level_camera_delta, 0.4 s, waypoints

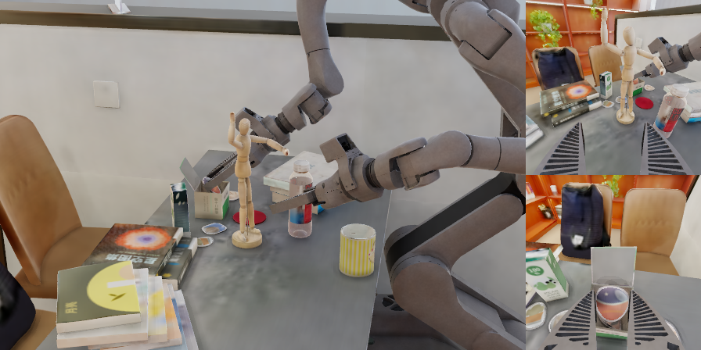R -135 753 1809, -76 65 5, 6 -1 100, 57. L 63 660 1472, -63 50 59, 68 -1 73, 99. Camera 845, 0 38 93, 100 0 0

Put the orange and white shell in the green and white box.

R499499496498498499490 L500500500500500500501
